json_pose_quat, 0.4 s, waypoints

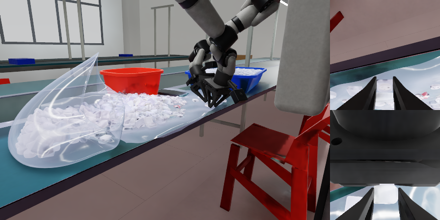R 298 -115 29, -59 21 -78, 34 94 0, 30. L 274 -105 14, 35 -12 -93, 33 94 0, 21. Camera -100 601 213, 62 -73 -27, -76 -65 0
{"right": {"position": [0.298, -0.115, 0.029], "rotation": [0.325, -0.162, -0.930, -0.058], "gripper": 0.030}, "left": {"position": [0.274, -0.105, 0.014], "rotation": [0.187, 0.167, 0.968, -0.031], "gripper": 0.021}}

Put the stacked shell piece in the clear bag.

{"right": {"position": [0.297, -0.114, 0.017], "rotation": [0.325, -0.163, -0.930, -0.061], "gripper": 0.023}, "left": {"rotation": [0.188, 0.167, 0.968, -0.030], "gripper": 0.020}}
